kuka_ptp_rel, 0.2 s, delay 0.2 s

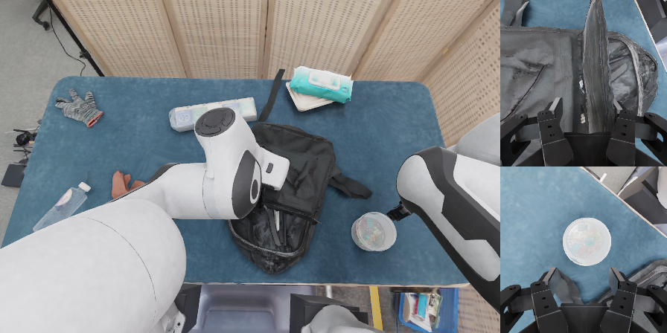R joints -12 -27 -7 -158 -5 124 81, 312 -354 209, -12 3 -99, -63 77 10, 60. L joints 5 -13 -42 -153 -45 142 61, 324 -30 161, -9 -32 -94, -96 27 0, 52. Camera 135 1 841, 36 2 -93, 9 -100 1

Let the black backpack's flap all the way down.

R: PTP_REL {A1 -0.07, A2 -0.04, A3 0.19, A4 -0.07, A5 -0.08, A6 0.00, A7 0.31}
L: PTP_REL {A1 -2.26, A2 -3.19, A3 -8.77, A4 -4.51, A5 0.90, A6 7.60, A7 -9.50}
L: GRIP(51.8)
